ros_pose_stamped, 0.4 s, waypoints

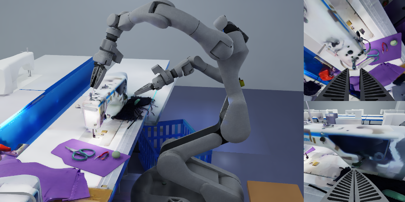R 472 -151 144, 86 18 -47, 20 -98 -1, 0. L 627 179 291, 31 33 -89, -74 68 0, 27. Camera 110 1778 810, 13 -93 -34, -99 -14 0
right_pose: {position: {x: 0.4717, y: -0.1515, z: 0.1444}, orientation: {x: -0.854, y: -0.086, z: -0.510, w: 0.055}}
right_gripper: {position: 0.0000}
left_pose: {position: {x: 0.6267, y: 0.1788, z: 0.2908}, orientation: {x: -0.391, y: 0.890, z: 0.093, w: 0.215}}
left_gripper: {position: 0.0265}

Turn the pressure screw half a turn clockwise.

right_pose: {position: {x: 0.4717, y: -0.1514, z: 0.1443}, orientation: {x: -0.854, y: -0.085, z: -0.510, w: 0.054}}
left_pose: {position: {x: 0.6398, y: 0.1934, z: 0.2534}, orientation: {x: -0.392, y: 0.890, z: 0.092, w: 0.216}}
left_gripper: {position: 0.0280}
